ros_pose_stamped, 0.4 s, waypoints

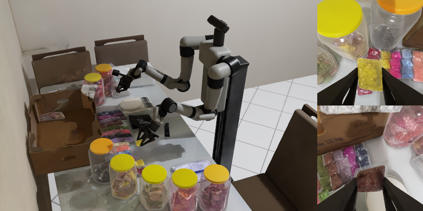R 498 -343 191, 60 -26 -76, -39 -92 0, 38. L 518 237 213, 70 12 -70, 18 -98 1, 37. Camera 858 1512 1342, -27 -78 -56, -95 33 0
right_pose: {position: {x: 0.4975, y: -0.3430, z: 0.1905}, orientation: {x: 0.919, y: -0.188, z: 0.339, w: 0.071}}
right_gripper: {position: 0.0385}
left_pose: {position: {x: 0.5180, y: 0.2371, z: 0.2133}, orientation: {x: -0.918, y: -0.084, z: -0.387, w: 0.032}}
left_gripper: {position: 0.0372}

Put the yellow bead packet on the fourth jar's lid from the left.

right_pose: {position: {x: 0.5110, y: -0.4574, z: 0.2485}, orientation: {x: 0.898, y: -0.232, z: 0.362, w: 0.092}}
right_gripper: {position: 0.0332}
left_pose: {position: {x: 0.5976, y: 0.3016, z: 0.2521}, orientation: {x: -0.927, y: -0.071, z: -0.367, w: 0.028}}
left_gripper: {position: 0.0331}
